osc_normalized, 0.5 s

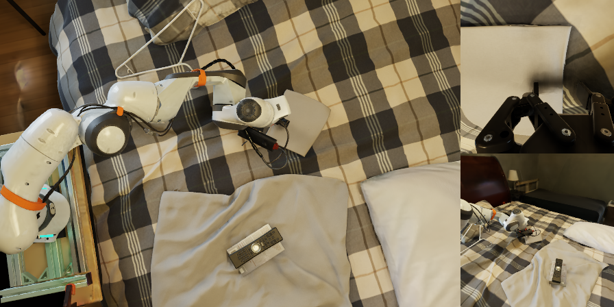R 800 184 26, 35 8 -93, -73 64 -22, 59. Camera 565 -127 1487, 3 15 -99, 98 -20 0

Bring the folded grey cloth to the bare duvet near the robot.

[0.003, 0.002, 0.002, 0.002, -0.002, 0.008, 0.99]
